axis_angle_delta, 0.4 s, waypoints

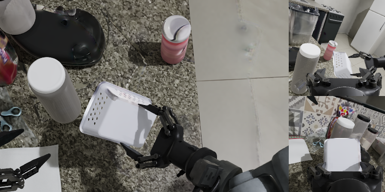R 353 14 188, 58 68 -45, 81 -46 36, 89. L 299 190 288, 53 -76 -39, -65 -65 40, 89. Camera 113 -1 1072, 32 -2 -95, -5 -100 0

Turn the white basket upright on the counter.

right position: 0.6 -0.1 3.6; rotation: 0.65 -0.76 0.06 16.6; gripper: 7.4
left position: 1.7 -1.6 3.2; rotation: -0.34 0.41 -0.85 15.0; gripper: 4.0
